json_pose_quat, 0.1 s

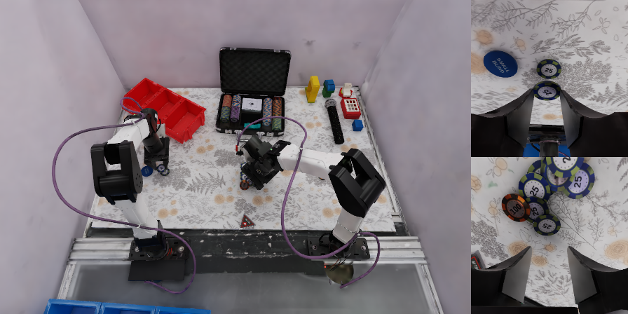R 240 -56 40, 21 22 -95, 71 -70 -1, 49. L 306 333 53, 8 1 -100, 9 -100 -1, 38. Camera -184 24 935, 51 2 -86, 0 -100 -2
{"right": {"position": [0.240, -0.056, 0.040], "rotation": [0.063, -0.912, -0.380, -0.143], "gripper": 0.049}, "left": {"position": [0.306, 0.333, 0.053], "rotation": [0.005, -0.998, -0.045, -0.040], "gripper": 0.038}}

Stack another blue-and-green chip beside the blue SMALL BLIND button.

{"right": {"position": [0.247, -0.046, 0.046], "rotation": [0.067, -0.907, -0.384, -0.161], "gripper": 0.050}, "left": {"position": [0.302, 0.332, 0.048], "rotation": [0.005, -0.999, -0.044, -0.032], "gripper": 0.027}}
